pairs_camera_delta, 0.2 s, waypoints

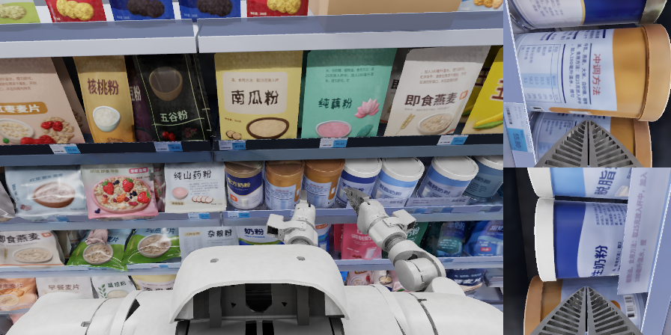R 318 76 946, -21 -49 84, 5 86 51, 0. L 170 84 945, 19 -50 85, 1 -86 -51, 0. Camera 795, -2 -76 -65

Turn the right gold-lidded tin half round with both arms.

R: position x=+1 y=-21 z=+23 rotation rx=+0.5 ry=+0.3 rz=-0.3 | L: position x=+4 y=-18 z=+15 rotation rx=+0.4 ry=+0.2 rz=+0.1
